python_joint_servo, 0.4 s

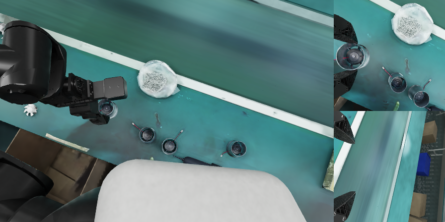R joints 3 -7 -48 -130 31 47 93, 381 -445 254, 77 31 -55, 38 -92 2, 92. L joints 31 106 10 -147 83 56 8, 226 263 146, 8 -16 -98, -89 -45 0, 52. Camera 161 40 880, 16 6 -98, 35 -94 0
right.servo_j([0.044, -0.118, -0.835, -2.274, 0.546, 0.813, 1.627])
right.gripper.move(0.092)
left.servo_j([0.541, 1.844, 0.175, -2.566, 1.445, 0.969, 0.147])
left.gripper.move(0.052)

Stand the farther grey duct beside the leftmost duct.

left.servo_j([-0.343, 2.000, -0.896, -2.471, 1.451, 0.678, 0.073])
left.gripper.move(0.010)
